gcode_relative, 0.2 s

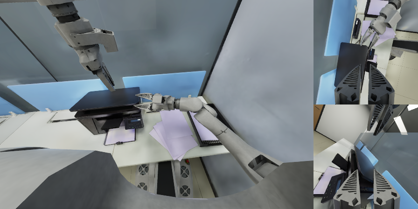R 304 182 305, 28 94 -18, 78 -12 62, 56. L 246 269 450, 17 -2 -99, -92 -36 -15, 30. Base. Head 3 45. Camera -112 28 687, 71 6 -70, 5 -100 -3

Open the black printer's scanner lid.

T1 G91 G1 X2.6 Y-0.7 Z8.9 A-2.5 B-7.6 C1.2 S54.6
T2 G91 G1 X0.0 Y0.0 Z0.0 A0.0 B0.0 C0.0 S29.5
